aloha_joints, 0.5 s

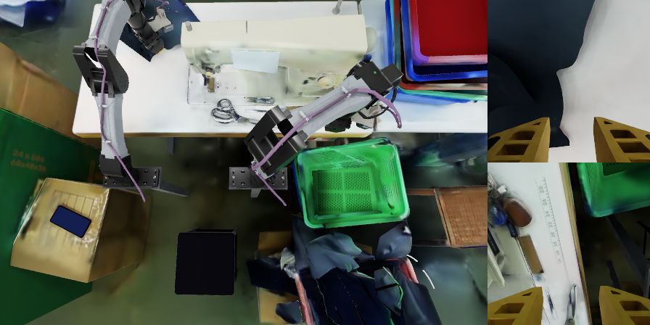R joints -57 87 79 -79 -5 43, 159 -450 172, 10 1 -100, -98 17 -9, 34. L joints -6 149 143 -79 4 43, 509 165 51, 7 -8 -99, -76 -66 0, 27. Camera -122 -199 873, 20 2 -98, 1 -100 -2
[-0.106, 2.604, 2.488, -1.384, 0.067, 0.746, 0.29, -0.995, 1.526, 1.387, -1.383, -0.085, 0.748, 0.37]

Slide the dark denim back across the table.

[-0.103, 2.581, 2.389, -1.302, 0.065, 0.721, 0.30, -0.995, 1.526, 1.387, -1.383, -0.085, 0.748, 0.37]
